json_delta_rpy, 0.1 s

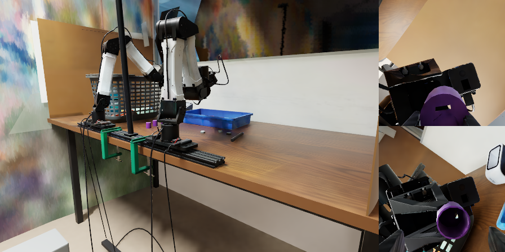R 336 -75 220, 61 79 9, 49 -28 -82, 54. L 356 -17 217, 5 -99 -14, 61 -8 79, 25. Camera -519 -792 242, 74 64 -20, 66 -75 0

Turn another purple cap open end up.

{"right": {"position": {"x": 0.0, "y": 0.5, "z": -0.7}}, "left": {"position": {"x": 0.1, "y": -0.1, "z": 0.4}, "grip": 0.20}}
